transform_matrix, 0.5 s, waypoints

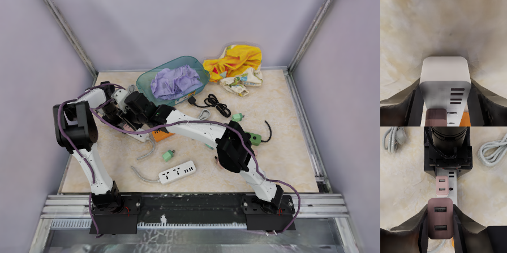R 308 250 172, 40 75 -53, 88 -47 0, 26. L 365 329 16, 0 1 -100, 88 -48 0, 49. Camera -112 -22 857, 49 3 -87, 0 -100 -3
right matrix: 0.253 0.882 0.399 0.308 0.467 -0.472 0.748 0.250 0.847 -0.003 -0.531 0.172; gripper: 0.026
left matrix: 0.478 0.878 0.000 0.365 0.878 -0.478 0.009 0.329 0.008 -0.005 -1.000 0.016; gripper: 0.049

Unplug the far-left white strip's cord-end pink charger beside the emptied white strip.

right matrix: 0.240 0.914 0.326 0.273 0.587 -0.404 0.702 0.214 0.773 0.023 -0.633 0.147; gripper: 0.000
left matrix: 0.480 0.877 -0.017 0.365 0.877 -0.480 0.003 0.328 -0.006 -0.016 -1.000 0.016; gripper: 0.007
